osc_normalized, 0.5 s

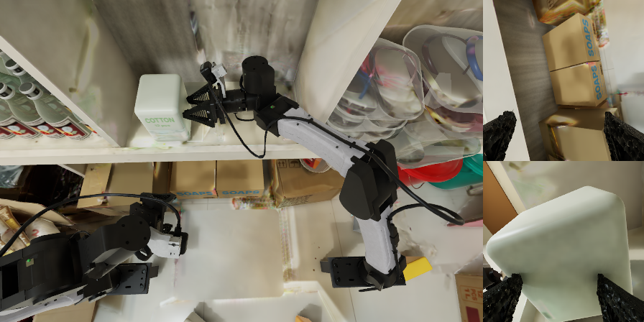R 403 123 588, -6 99 -10, 93 2 -37, 71. L 154 173 507, 56 -37 -74, -73 22 -65, 84. Camera 51 6 1038, 40 -2 -92, -3 -100 1

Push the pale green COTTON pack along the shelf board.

[-0.025, 0.078, -0.005, -0.003, 0.002, -0.003, -0.49, -0.226, -0.099, -0.241, 0.129, 0.145, -0.064, -0.77]
